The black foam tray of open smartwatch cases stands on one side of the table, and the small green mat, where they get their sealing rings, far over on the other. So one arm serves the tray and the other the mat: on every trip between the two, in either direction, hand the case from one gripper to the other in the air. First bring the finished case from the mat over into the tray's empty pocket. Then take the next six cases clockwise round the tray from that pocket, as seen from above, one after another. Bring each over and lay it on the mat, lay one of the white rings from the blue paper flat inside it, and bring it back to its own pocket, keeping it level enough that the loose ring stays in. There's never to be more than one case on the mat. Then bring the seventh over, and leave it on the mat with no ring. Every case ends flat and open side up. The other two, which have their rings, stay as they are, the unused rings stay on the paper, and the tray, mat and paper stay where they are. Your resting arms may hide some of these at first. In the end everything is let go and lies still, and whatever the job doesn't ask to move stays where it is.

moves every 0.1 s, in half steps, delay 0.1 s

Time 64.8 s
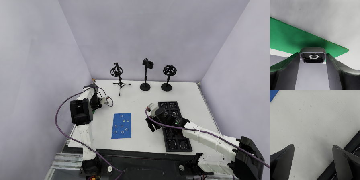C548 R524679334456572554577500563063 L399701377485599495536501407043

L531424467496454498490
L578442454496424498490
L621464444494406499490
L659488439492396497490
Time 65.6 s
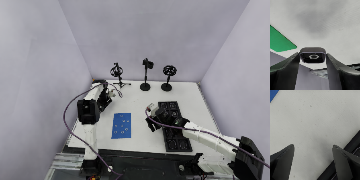C548 R524679334456572554577500563063 L429692369491599487588502452043

L643500460496382496490
R483498508500504502500 L647496460496382496490
R467498515502508504500 L649494458494384497490
R440500520502508504500 L651490457496384496490
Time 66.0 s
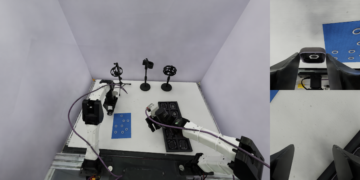C548 R524680334457573554578500563063 L449692365499599485600501500044

R416494524504508504500 L651488465497384494490
R406488523505504506500 L660488467500384496490
R410486523505504506500 L664488468498386496490
R429486519505502506500 L657490465498410496490
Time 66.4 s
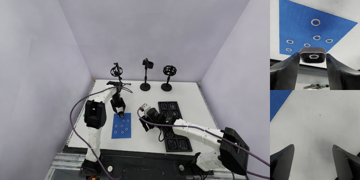C548 R511683336457573552577500563063 L471690359506599487588501547044

R439484514505500506500 L647494460498432496490
R452488519507500505500 L616498455498464496490
R456494526507502505500 L592502451498486498490
R463500530506502503500 L558504454496498498490
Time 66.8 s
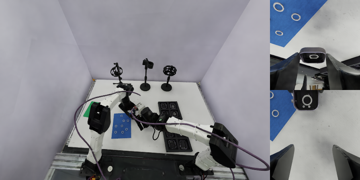C548 R504683338456573552577501564063 L491688352509599489577500564044

R467502531504504504500 L536504458496502498490
R473500529504504504500 L517506468
R477494528506504503500 L508504479
R482492524504504504500 L505504487
